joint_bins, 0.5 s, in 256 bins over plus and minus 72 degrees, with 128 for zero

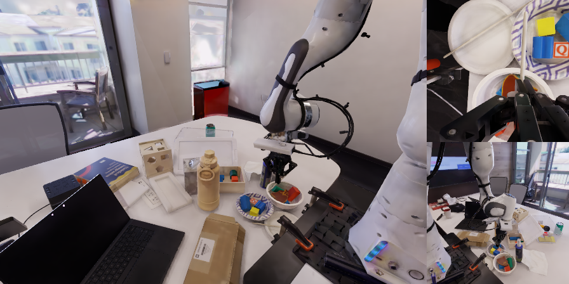R joints -13 19 -2 -152 12 158 56, 342 -88 157, -18 13 -97, 98 12 -17, 4. Camera 44 530 667, 65 -60 -48, -67 -74 1

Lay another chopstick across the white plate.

141 132 136 124 146 139 164 1
